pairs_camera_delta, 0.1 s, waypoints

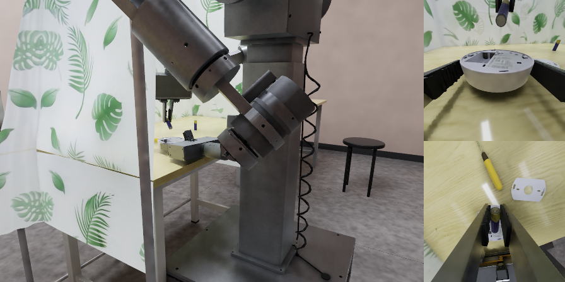R -167 -84 1047, -13 91 39, 87 -9 49, 13. L -132 11 1009, -66 -9 74, 75 -16 65, 94. Camera 278, 0 -97 -24

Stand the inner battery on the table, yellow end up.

R: position x=+11 y=-37 z=+16 rotation rx=+14.2 ry=-0.9 rz=+7.7 grip=-3 | L: position x=+0 y=+0 z=+0 grip=-15
